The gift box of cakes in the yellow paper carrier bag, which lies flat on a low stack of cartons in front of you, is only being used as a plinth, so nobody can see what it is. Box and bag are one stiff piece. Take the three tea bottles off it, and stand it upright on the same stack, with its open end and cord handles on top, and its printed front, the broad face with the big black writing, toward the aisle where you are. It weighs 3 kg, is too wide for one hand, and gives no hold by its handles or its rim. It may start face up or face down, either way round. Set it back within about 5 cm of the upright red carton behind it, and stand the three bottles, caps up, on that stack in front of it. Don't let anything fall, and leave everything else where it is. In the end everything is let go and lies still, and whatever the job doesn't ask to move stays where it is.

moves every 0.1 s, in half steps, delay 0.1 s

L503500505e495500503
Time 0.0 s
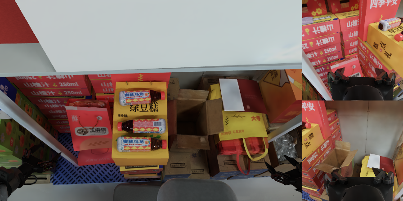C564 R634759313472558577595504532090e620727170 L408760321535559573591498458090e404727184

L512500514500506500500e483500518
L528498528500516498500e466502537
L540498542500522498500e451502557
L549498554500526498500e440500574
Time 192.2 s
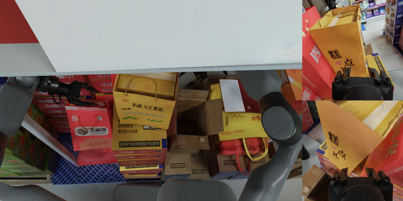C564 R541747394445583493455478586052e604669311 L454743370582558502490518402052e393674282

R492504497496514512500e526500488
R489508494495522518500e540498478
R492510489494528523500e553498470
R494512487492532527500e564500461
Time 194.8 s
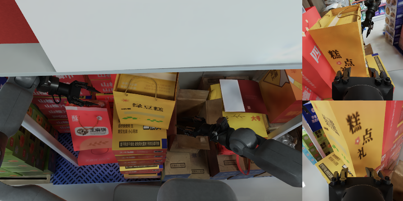C564 R540771356433559544564517575052e651685266 L454743370582558502490518402052e393674282

hold
R498502502500502498500e499500504
R493504509501506494500e494498515
R482510511502508488500e487496532
R474514510500510484500e481494548
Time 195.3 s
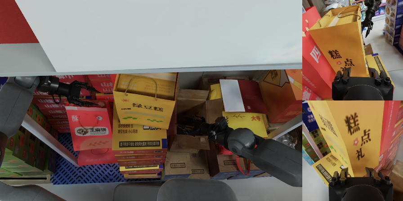C564 R539771359438561549569513571052e650685269 L454743370582558502490518402052e393674282

R467516503499510482500e475496557
R462516496501508482500e473502559
R461514490500504484500e473506557
R468512485500502488500e479506547
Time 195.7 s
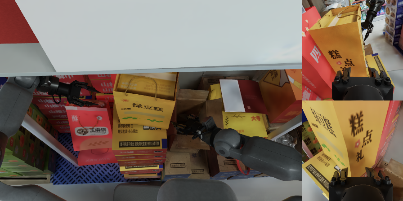C564 R535773360449568553575505566052e647685277 L454743370582558502490518402052e393674282

R477506489499500492500e485506530
R487506492e491504517
R494502497
R498504500
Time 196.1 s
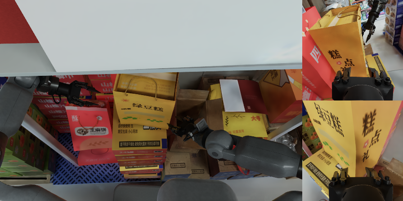C564 R532774359453570553576501565052e644686282 L454743370582558502490518402052e393674282

hold
hold
hold
hold
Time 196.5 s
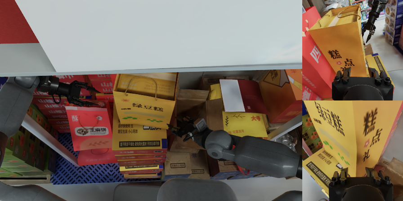C564 R532775359453570553576501566052e644686283 L454743370582558502490518402052e393674282

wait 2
R493496509
R487492518
R485490522
R485490520
R488488512
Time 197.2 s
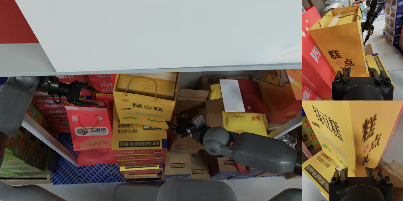C564 R530773362453570553576501565052e642685285 L454743370582558502490518402052e393674282

R491482509
R493480507
R493476509
R489478506
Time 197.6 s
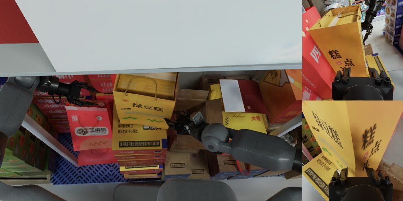C564 R528770364453570553576501565052e641683287 L454743370582558502490518402052e393674282

R487476504
R481470507
R476462509
R472456510506498503500
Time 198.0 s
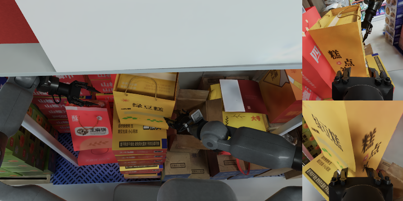C564 R528769364455573552577502564052e639681288 L454743370582558502490518402052e393674282

R468450511508496503500
R475452520510494503500
R484460526510494503500
R494468529508494503500
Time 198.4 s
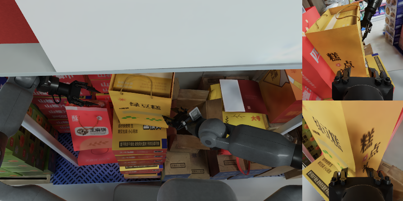C564 R526766365455572552576500565053e638679288 L454743370582558502490518402052e393674282

R499470532508496503500
R503468535508496503500
R505468537508496503500e497482493
R507468537510498503500e497480493
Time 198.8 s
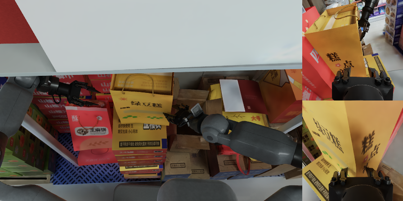C564 R527765369453572551573500568053e638679288 L454743370582558502490518402052e393674282

R507468537510498501500
R506470525510498503500
R508476513508498503500
R513484506505500505500
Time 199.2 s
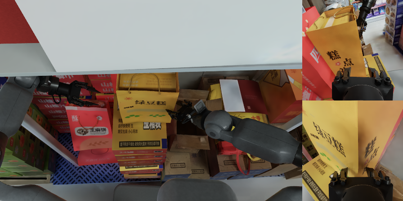C564 R530764372452571552572498569054e639677286 L454743370582558502490518402052e393674282

R522492503
R528498500e513496478
R529502496e511494477
R528502490
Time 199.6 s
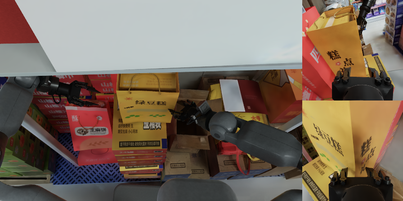C564 R534763372451569553572498569053e642678282 L454743370582558502490518402052e393674282

R525500483
R519500483
R515490482
R515482482
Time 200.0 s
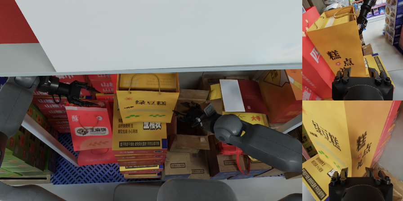C564 R538762370452569554573497569052e644678277 L454743370582558502490518402052e393674282

R513476484e508486471
R510474485e504480474
R508472489
R508472489
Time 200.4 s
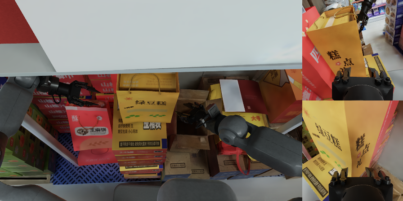C564 R540757367452569554573497569052e646677272 L454743370582558502490518402052e393674282

R508472489
R505476491e499480480
R501484494e496480489
R501496496
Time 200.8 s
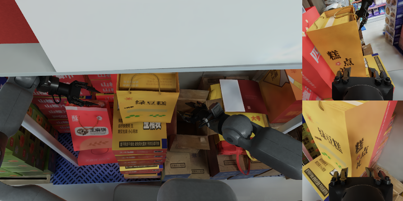C564 R541753366451569554573498568052e647675269 L454743370582558502490518402052e393674282

R499500496
R499504494
R497502493
R499502494
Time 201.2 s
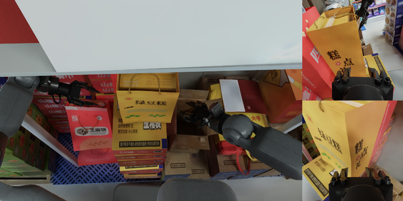C564 R541753366451569554573498569052e646674269 L454743370582558502490518402052e393674282

hold
hold
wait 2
L500500500500500500537
L500500500500500500537
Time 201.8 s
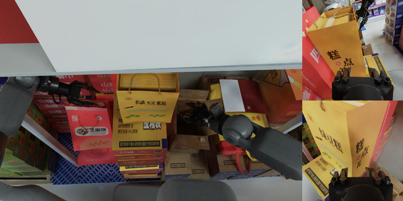C564 R541753366451569554573498569052e646674269 L454743370582558502490518402062e393674282

L500500500500500500527
L500500500500500500509
hold
hold
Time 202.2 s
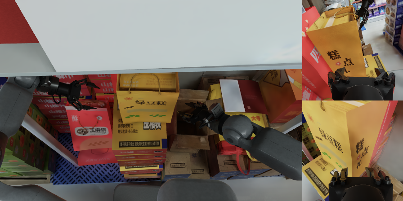C564 R541753366451569554573498569052e646674269 L454743370582558502490518402088e393674281

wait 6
L502498502500496498500e497502495
L506494511501486490500e488506484
L511490520503474482500e478516468
L514490528504464474500e469526453
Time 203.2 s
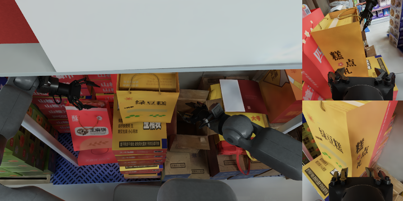C564 R541753366451569554573498569052e646674269 L454742372584554508497519402089e391675279

L515486533503458468500e464536444
L511486532501452466500e463544438
L509488532499450465500e463550434
L508492526497452465500e467556436
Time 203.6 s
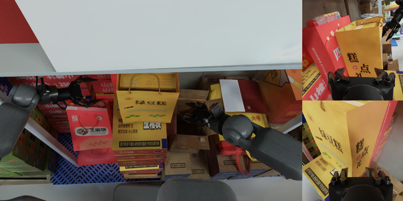C564 R541753366451569554573498569052e646674269 L456739380586534538534518408089e385683268

L507496521495456467500e474558444
L508502513494462471500e479558450
L509504507493468477500e486552459
L510504501494476483500e490540470
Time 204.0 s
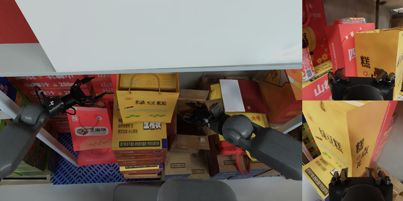C564 R541753366451569554573498569052e646674269 L456739385575518563564505423089e379694257

L510500498496488489500e494524483
L507500497499496496500e499510494
hold
hold
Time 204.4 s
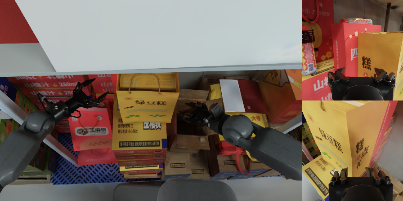C564 R541753366451569554573498569052e646674269 L457740385571515569570499428089e378698254

hold
hold
L497496506500498500500e500496502
L489490523500492500500e503486509
L479480543502482500500e506472517
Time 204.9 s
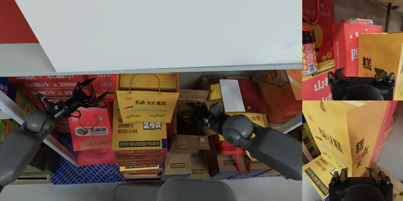C564 R541753366451569554573498569052e646674269 L456739387569515571572498430089e379697255

L468472562502474502500e508462526
L465468572502470502500e513452534
L462462581502466502500e518446543
L459462585502462502500e525442550
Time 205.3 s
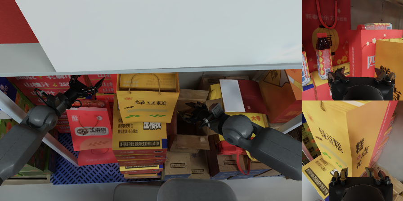C564 R541753366451569554573498569052e646674269 L449733400554514583584500445089e381690260

L459464585502460502500e530442557
L464470580500458502500e535444562
L469478572500458502500e541448565
L479484560498460500500e545452565
